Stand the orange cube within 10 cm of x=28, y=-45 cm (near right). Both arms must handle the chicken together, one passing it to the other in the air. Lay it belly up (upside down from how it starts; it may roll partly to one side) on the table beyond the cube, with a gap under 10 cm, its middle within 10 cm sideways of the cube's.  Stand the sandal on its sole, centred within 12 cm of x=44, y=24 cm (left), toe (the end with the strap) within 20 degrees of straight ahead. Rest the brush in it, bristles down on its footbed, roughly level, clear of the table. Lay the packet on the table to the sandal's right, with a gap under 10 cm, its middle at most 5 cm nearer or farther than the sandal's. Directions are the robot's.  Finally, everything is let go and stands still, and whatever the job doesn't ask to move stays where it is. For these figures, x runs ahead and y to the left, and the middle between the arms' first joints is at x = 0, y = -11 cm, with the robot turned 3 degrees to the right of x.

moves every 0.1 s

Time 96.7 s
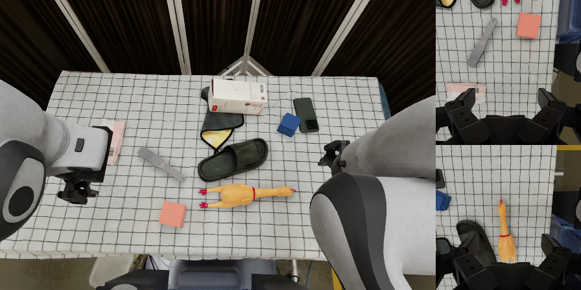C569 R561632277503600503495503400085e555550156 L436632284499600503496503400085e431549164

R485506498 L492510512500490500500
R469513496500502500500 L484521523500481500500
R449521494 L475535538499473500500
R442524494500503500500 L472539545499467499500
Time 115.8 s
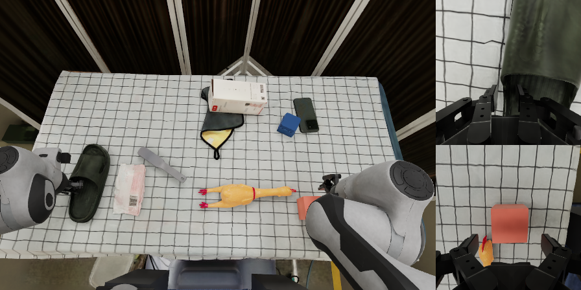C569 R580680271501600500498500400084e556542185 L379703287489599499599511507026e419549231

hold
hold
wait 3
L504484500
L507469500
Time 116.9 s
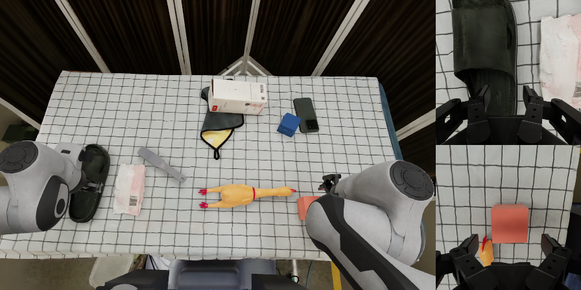C569 R580680271501600500498500400084e556542184 L402691287490600501598510482050e426543214

L562490498499519499539
L563490497499519498531
L564492497499520498523
L564493498499520498514
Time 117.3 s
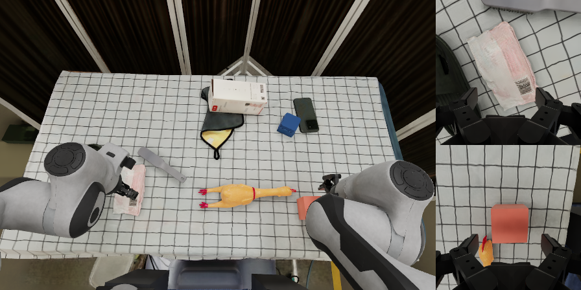C569 R580680271501600500498500400084e556542184 L430688286493600502588507453082e430542206

L564494498499519499506
L564494498499519499500
L563495498499520499500
L563496499499520499500
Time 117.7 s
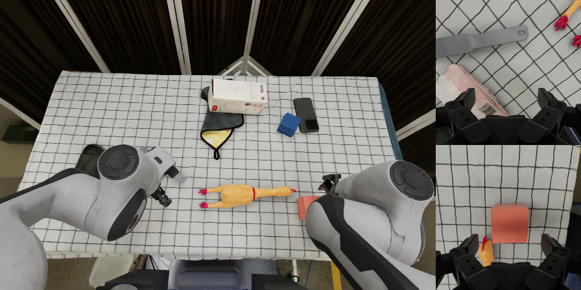C569 R580680271501600500498500400084e556542184 L457686285496600504569506428085e434542205

L564499499498519499500
L565500500498519499500
L563500500498519499500
L562499500498520500500
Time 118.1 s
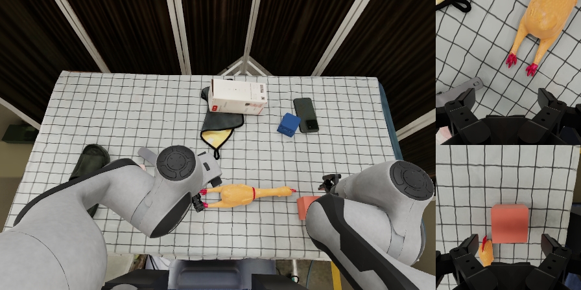C569 R580680271501600500498500400084e556542184 L485686284498600503544503410085e441543212

L563500499498520500500
L565500500498519500500
L563500500498519500500
L561499501498519500500
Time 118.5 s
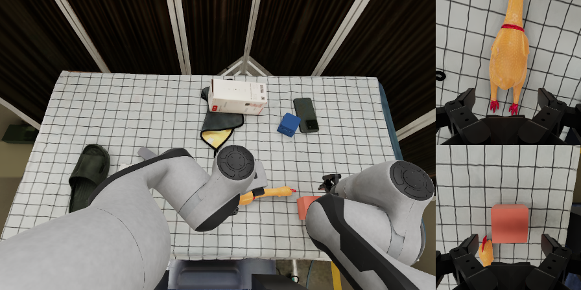C569 R580680271501600500498500400084e556542184 L513686282499600501515501401085e450546220

L542508502499513500500
L524518502499508500500
L505515502500503501500
L501503503
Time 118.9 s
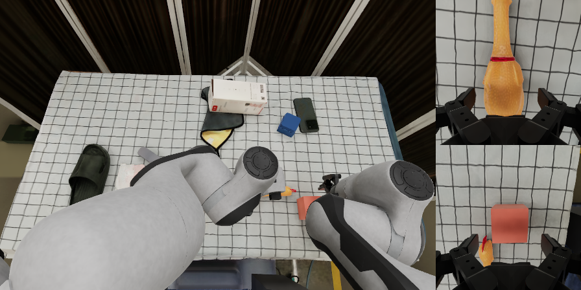C569 R580680271501600500498500400084e556542184 L523691282500600499505499400085e456550227

L499494502
L498497500
hold
hold
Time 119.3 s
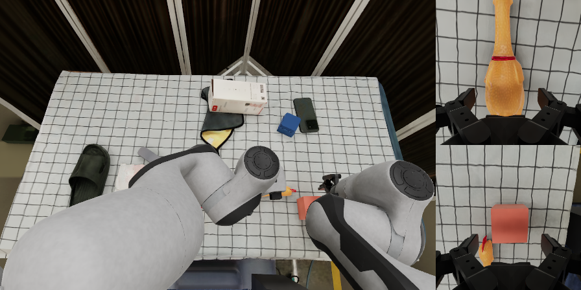C569 R580680271501600500498500400084e556542184 L523691282499600500505500400085e456550227

hold
hold
hold
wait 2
L498508501
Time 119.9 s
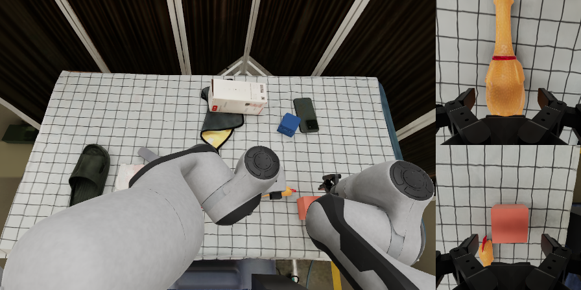C569 R580680271501600500498500400084e556542184 L522691282499600500505500400085e456550227

L496517502500501500500
L497525502
L500526501
L502521500
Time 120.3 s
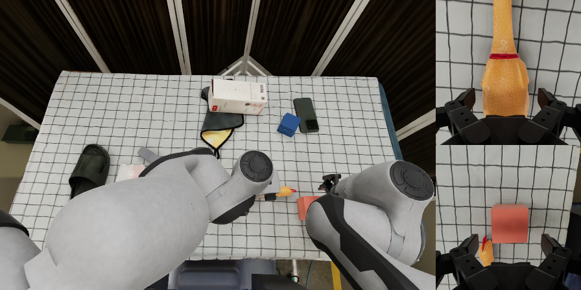C569 R580680271501600500498500400084e556542184 L521700283499600500504500400085e459554232

L502517500
L501514501
L500513501
L501508501500500499460
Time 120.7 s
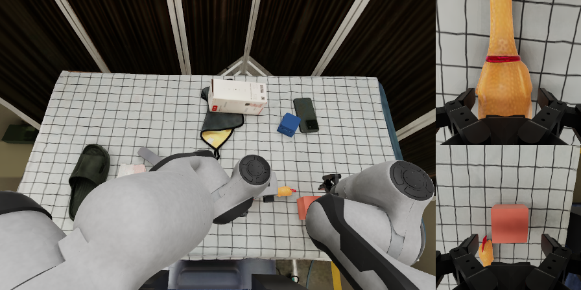C569 R580680271501600500498500400084e556542184 L521705283499600500504500400083e462556235

L501504501500500499460
L501500501500500500460
L500500501500500500460
L500500500500500500460
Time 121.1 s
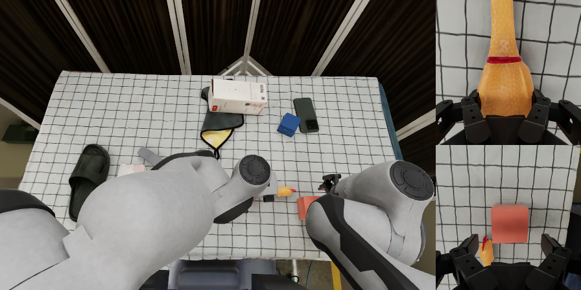C569 R580680271501600500498500400084e556542184 L521706283499600500504500400059e462557236

L500501500500500500460
L500488500500500500460
L500475500500500500460
L500463499
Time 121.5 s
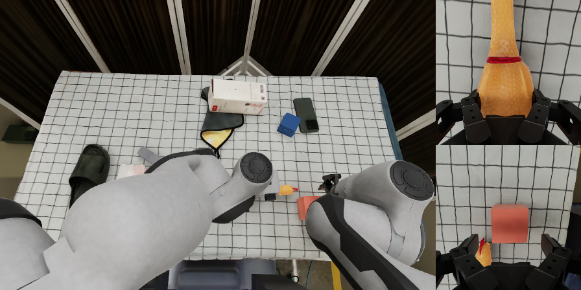C569 R580680271501600500498500400084e556542184 L522699283499600501504501400059e460554233

L499462498
L499480498
L499496498
L500504498
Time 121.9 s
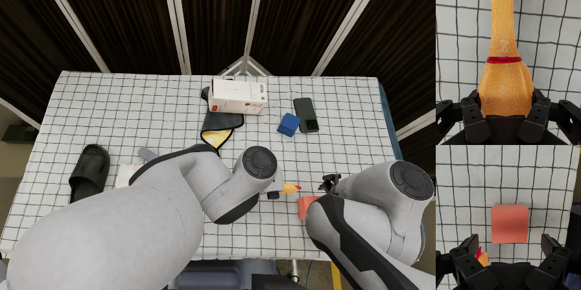C569 R580680271501600500498500400084e556542184 L521692283499600500504500400059e456550227

hold
L501498500
hold
hold
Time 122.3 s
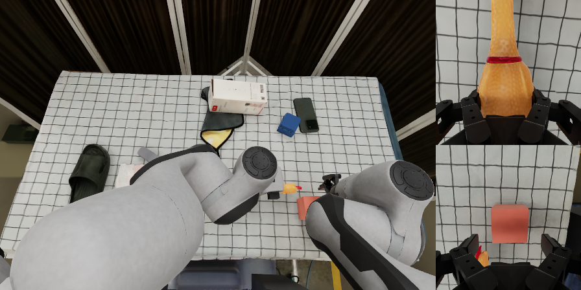C569 R580680271501600500498500400084e557542184 L522692283499600500504500400059e456550228

hold
hold
R491494509500492504481 L498492502494496498490
R481489518501485507481 L497485504489491496490
R469483529503479513485 L496475509483487493490
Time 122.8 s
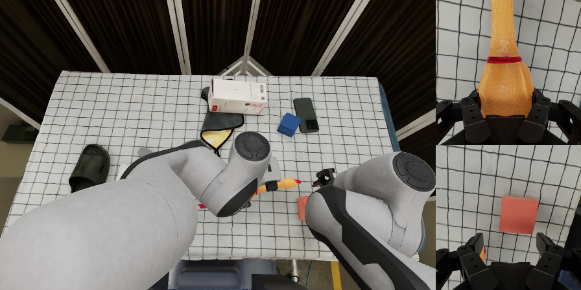C569 R574676276495600501514502401069e558542185 L520688284503599489514489402059e454550228

R466483532505475515494 L497472508479484492490
R466485533508476518500 L498470507477483491490
R468487532510478518500 L497470509478483491490
R471491528514480519500 L497475509479483490490
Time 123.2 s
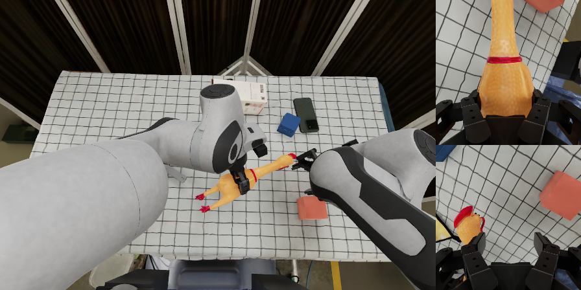C569 R560669289469595509545523414066e564542190 L519675287522589461535455418059e449550231

R473493527516482520500 L497478509480484489490
R477496523519486521500 L497483510481484488490
R480498522519489522500 L497484510481483486490
R482500520520491522500 L497489511483483484490
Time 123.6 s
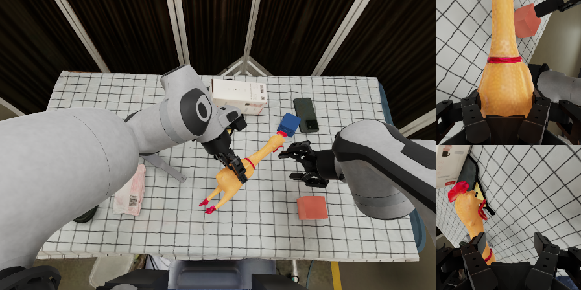C569 R550666298439576523549559435066e566542199 L517667291550569447542428445059e444552237

R483501520521491522500 L496493511484483483490
R484502520521491522500 L497497510486483482490
R484502518520491522500 L497499509487483481490
R485502519520492522500 L496501510487483481490
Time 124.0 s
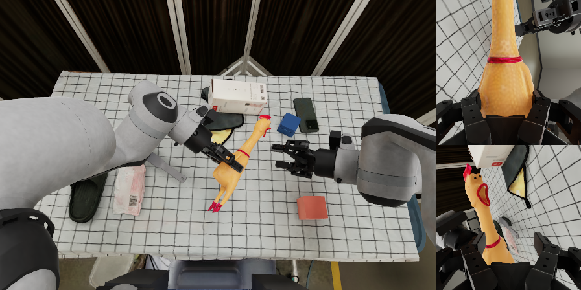C569 R543665305415543532531588465066e562547219 L516665295578540452530408473059e439555244

R484501519520492522500 L496500510487483480490
R485501518520492522500 L496500511488483481490
R485501518519491521500 L495501510488483482490
R478502516513494514500 L497500507490487486490
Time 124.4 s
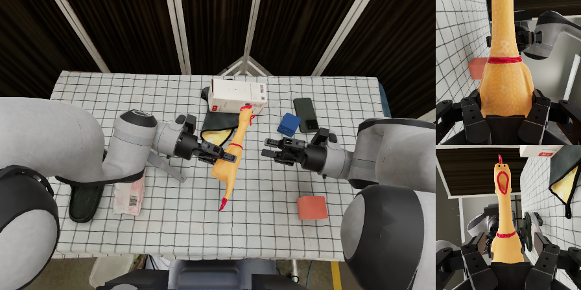C569 R535664312404505527504600494066e559560244 L514664300595508469507400495058e434561252

R471503515507497508500 L498501505492491489490
R479500508503499502500 L501501503496496495490
R495500503
R508502501
